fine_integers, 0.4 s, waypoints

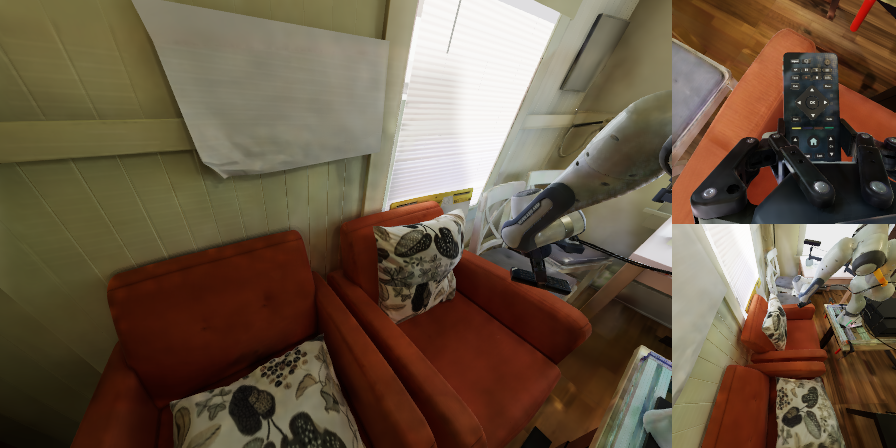R 349 -258 10, -39 -28 -88, -49 87 -6, 55. Camera 256 663 548, 73 -45 -52, -50 -86 3
34927,-25838,999,6571,-25818,2436,5535

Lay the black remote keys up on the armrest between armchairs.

33575,-7280,1100,3375,-26726,810,1552
